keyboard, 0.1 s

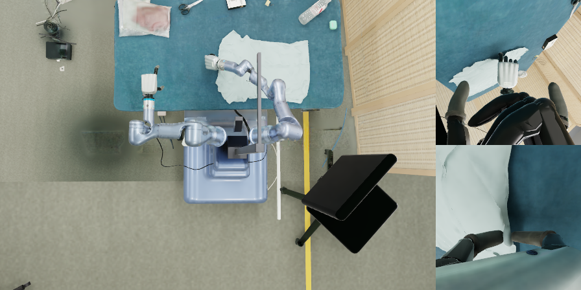R 107 1908 576, 43 88 20, -90 41 14, 7, tips 0 100 109, -14 113 139, -27 84 109, -35 83 78, -49 86 64. L -218 1734 442, 67 57 48, -18 -50 85, 98, tips 30 66 140, 39 151 145, 49 71 98, 49 79 70, 61 81 55. Camera 1939, 6 100 4, 100 -6 0

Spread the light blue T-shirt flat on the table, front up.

R> f1 x7
